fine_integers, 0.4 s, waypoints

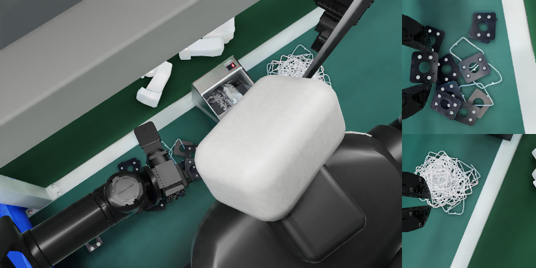R 287 -410 115, 0 0 -100, 39 -92 0, 11. L 211 106 43, 3 0 -100, -18 -98 0, 53. Camera 73 110 1128, 19 -13 -97, -57 -82 0
28673,-40957,11506,30777,6198,11,1096,21079,10556,4327,-31277,2821,-495,5285

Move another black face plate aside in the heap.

28669,-40972,11504,30829,6174,40,1068,17047,14537,3306,-30671,3653,-1652,4294
